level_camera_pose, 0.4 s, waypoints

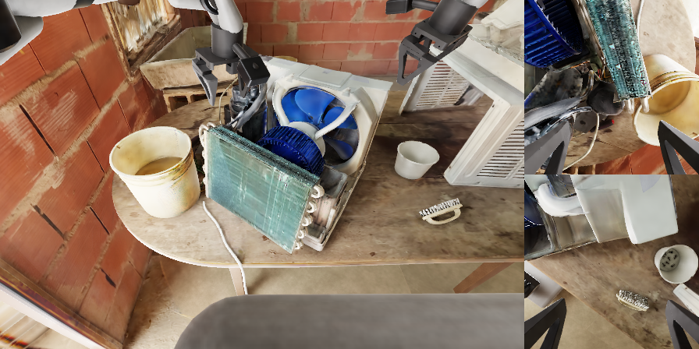R 301 231 516, -13 97 20, 75 -4 66, 80. L -78 267 501, -12 99 2, -81 -9 -57, 71. Base. Camera 612, -2 71 70, 100 2 0
R575558379487597520575496566080 L480567375488599502419491443071 B500500500

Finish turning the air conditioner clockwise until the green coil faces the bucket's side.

R575558379487597520575496566081 L480567375488599502419491443072 B501480519
